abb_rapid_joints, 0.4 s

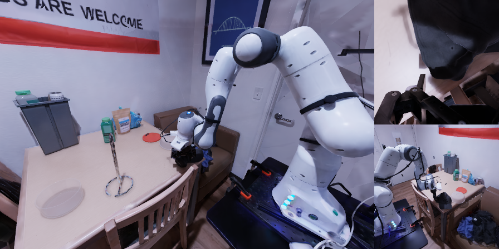R joints 18 40 -6 -127 -38 172 -99, 527 132 56, 17 -11 -98, -51 -86 1, 88. Camera 7 574 620, 68 -60 -42, -64 -77 6
MoveAbsJ [18.1,39.6,-5.7,-126.8,-38.0,171.6,-99.3], vmax, fine, tool0;
g_MoveTo 87.8;

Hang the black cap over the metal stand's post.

MoveAbsJ [19.9,44.8,-7.8,-122.8,-38.5,173.8,-97.2], vmax, fine, tool0;
g_MoveTo 88.0;
